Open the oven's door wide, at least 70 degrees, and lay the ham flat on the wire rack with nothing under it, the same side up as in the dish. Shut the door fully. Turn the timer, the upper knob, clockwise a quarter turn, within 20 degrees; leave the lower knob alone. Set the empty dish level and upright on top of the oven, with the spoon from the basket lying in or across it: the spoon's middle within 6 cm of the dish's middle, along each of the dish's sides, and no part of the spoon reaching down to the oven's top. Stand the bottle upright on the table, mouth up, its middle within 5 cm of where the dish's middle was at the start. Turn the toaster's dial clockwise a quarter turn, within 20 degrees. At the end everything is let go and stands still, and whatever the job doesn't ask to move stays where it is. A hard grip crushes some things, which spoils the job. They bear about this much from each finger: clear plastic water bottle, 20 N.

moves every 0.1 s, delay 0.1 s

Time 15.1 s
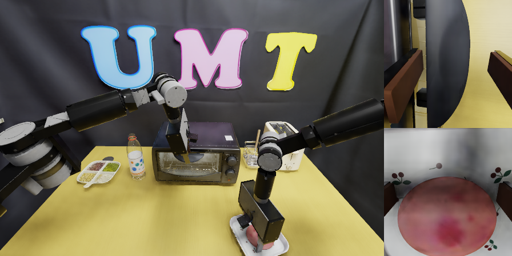C527 R549645340500600500475500597074e611516322 L499603389522596520496521402046e413552333 E500526

R500501500 L500503501e500495499
Le500493499
L499501500
R500501500 L500502500
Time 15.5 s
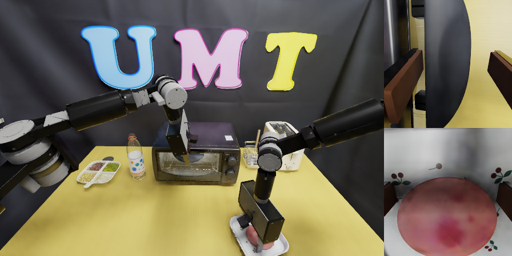C527 R549645340500600500475500597074e611516322 L499603389522596520496521402046e412551333 E500526

L500502500
R500501500
R500502500
hold
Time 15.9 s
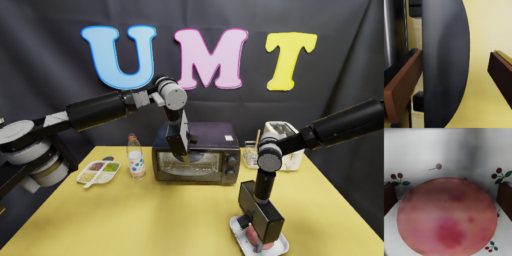C527 R549645340500600500475500597074e611516323 L499604389522596520496521402046e412551333 E500526

hold
R500501500
R500502500
Le501494499
hold
